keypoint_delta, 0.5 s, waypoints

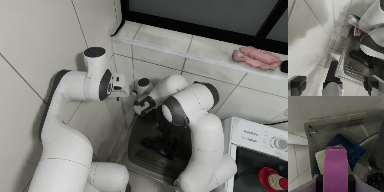R 20 1039 618, 4 100 7, 87 0 -49, 26. L -158 656 420, -1 100 0, 100 1 1, 78. Camera 1107, 1 83 55, 100 -1 0

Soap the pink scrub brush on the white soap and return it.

R507459458530501483485499510 L500500500
